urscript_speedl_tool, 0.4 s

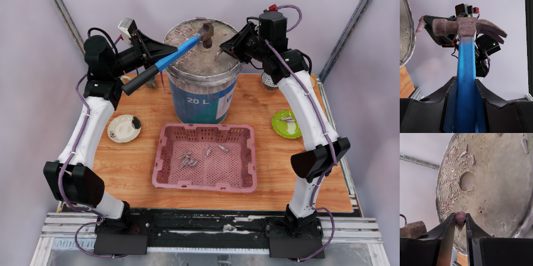R 72 543 643, -48 32 82, 63 78 6, 14. L -83 476 547, 88 -12 46, -1 -97 -22, 25. Camera 968, -2 86 51, 100 2 0

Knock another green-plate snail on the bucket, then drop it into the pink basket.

speedl(in_tool([-0.075, 0.012, -0.213, -0.09, -0.24, -0.76]), a=5) # right
rq_move(255) # right
speedl(in_tool([0.001, -0.001, 0.001, 0.00, -0.01, 0.01]), a=5) # left
rq_move(255) # left
